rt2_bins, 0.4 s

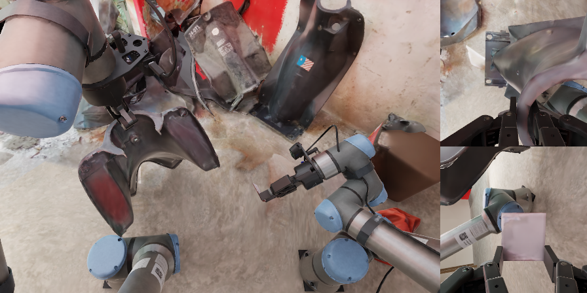R 155 -110 298, -32 84 -45, 25 -38 -89, 49. L 208 241 569, 18 3 -98, -71 -68 -16, 16. Camera -134 40 980, 57 -2 -82, 1 -100 3

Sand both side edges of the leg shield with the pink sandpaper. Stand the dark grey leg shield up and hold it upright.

0 139 117 117 115 122 128 144 128 126 128 131 126 144 254
